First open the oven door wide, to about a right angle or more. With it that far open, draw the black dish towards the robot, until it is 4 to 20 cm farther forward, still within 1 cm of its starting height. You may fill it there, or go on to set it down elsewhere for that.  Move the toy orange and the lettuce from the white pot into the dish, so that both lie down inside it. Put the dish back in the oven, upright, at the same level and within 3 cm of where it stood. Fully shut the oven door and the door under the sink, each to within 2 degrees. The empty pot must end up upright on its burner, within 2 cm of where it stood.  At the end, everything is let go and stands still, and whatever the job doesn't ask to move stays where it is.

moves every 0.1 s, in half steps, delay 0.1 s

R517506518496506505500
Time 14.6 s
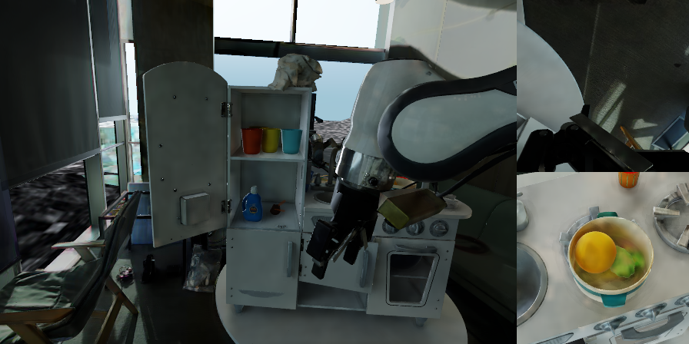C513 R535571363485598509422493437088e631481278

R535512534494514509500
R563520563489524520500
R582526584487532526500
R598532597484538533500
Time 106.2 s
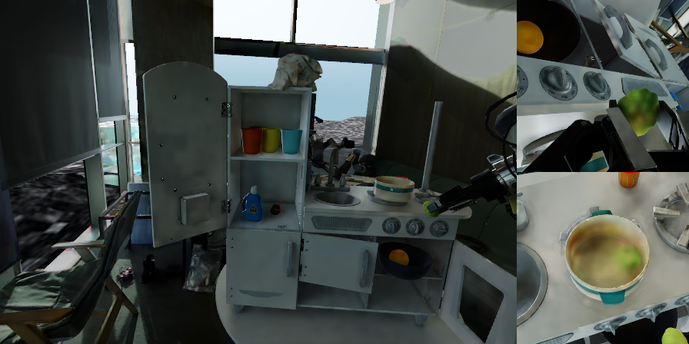C513 R626572442437564543425463445041e635480310

R489642505489536488490
R490646521484540480490
R494648533482542474490
R504634555485542464490
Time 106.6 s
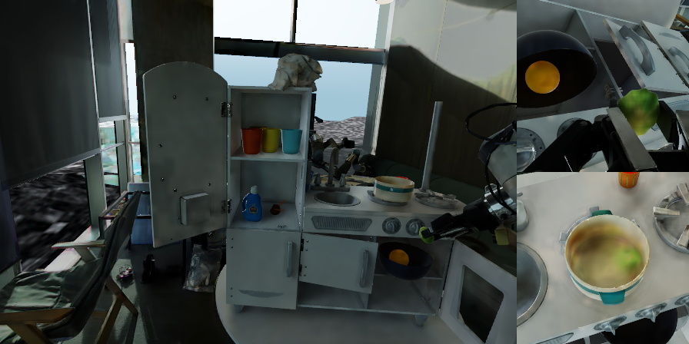C513 R624591441446568550416461462041e628481317

R510620571488542455490
R517596588492538450490
R518578600495536447490
R520572596497534453490
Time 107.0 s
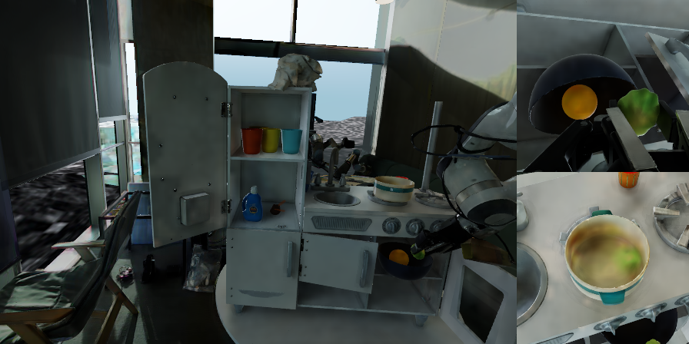C513 R625607449470578554405476482041e608486331

R522572589499532460490
R524580573498528470490e404598586
R527584564501526477490e425596581
R527580554503522483490
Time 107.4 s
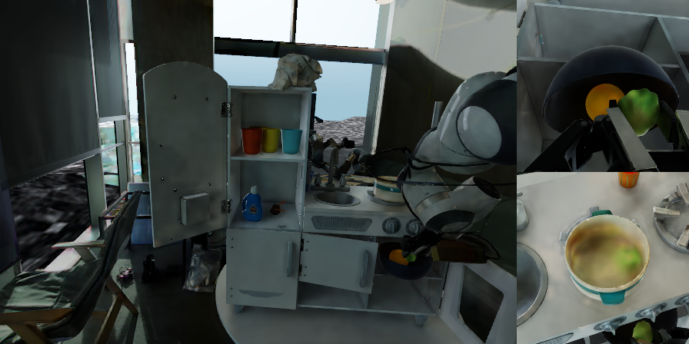C513 R626616460492583556400494495041e591497342

R528570548504520488490
R522548536503514491490
R513526525503510493490
R507510517503508498490
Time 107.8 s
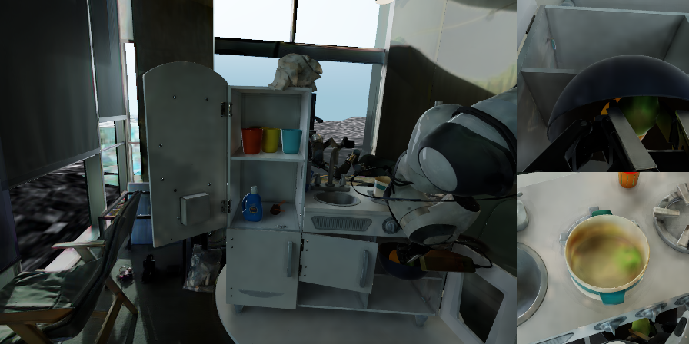C513 R629626465501583556400500502041e584507350

R502502511504506499490
R502500506503506501514
R502500503503506501513
R501502502503504501513
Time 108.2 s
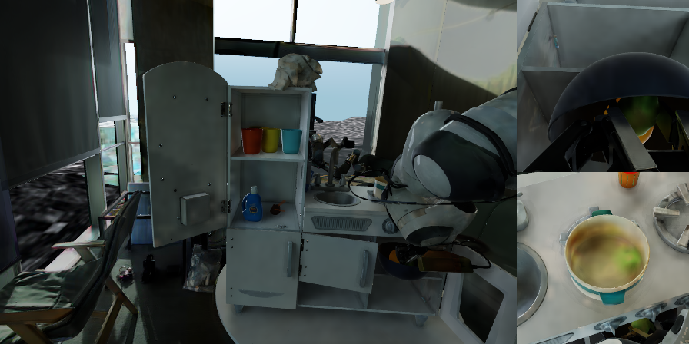C513 R630627466503582557400501505045e583509351

R498502501501502502509
hold
hold
hold
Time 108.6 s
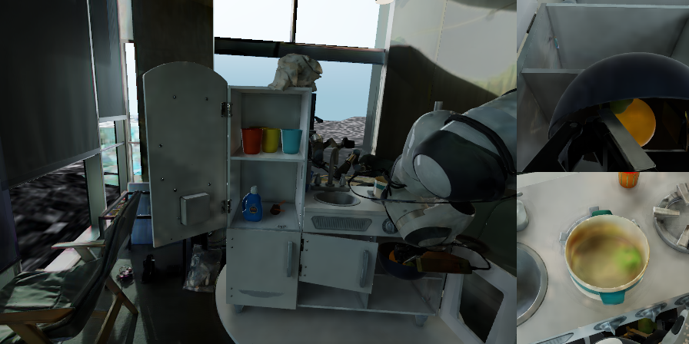C513 R630627467503582557400500506054e583509352

hold
hold
hold
hold
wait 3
